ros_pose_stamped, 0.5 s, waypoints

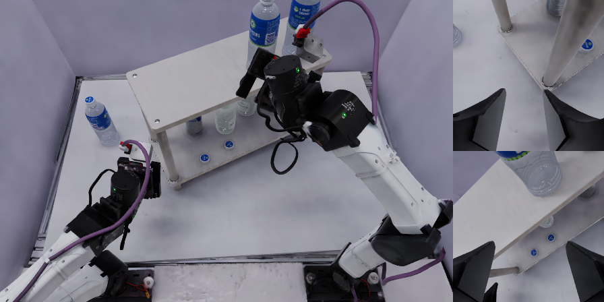R 317 -76 418, 91 12 -39, -7 -90 -43, 84. L 247 208 175, 91 -14 -39, -16 -99 -3, 43. Camera -169 14 942, 53 -1 -85, -2 -100 0
right_pose: {position: {x: 0.3174, y: -0.0759, z: 0.4178}, orientation: {x: -0.821, y: 0.151, z: -0.525, w: 0.167}}
right_gripper: {position: 0.0842}
left_pose: {position: {x: 0.2470, y: 0.2079, z: 0.1753}, orientation: {x: 0.830, y: -0.076, z: 0.552, w: 0.034}}
left_gripper: {position: 0.0434}

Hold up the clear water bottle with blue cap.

right_pose: {position: {x: 0.2873, y: -0.0619, z: 0.3804}, orientation: {x: -0.865, y: 0.202, z: -0.414, w: 0.199}}
right_gripper: {position: 0.0844}
left_pose: {position: {x: 0.2866, y: 0.2479, z: 0.1886}, orientation: {x: 0.821, y: -0.123, z: 0.554, w: 0.064}}
left_gripper: {position: 0.0439}
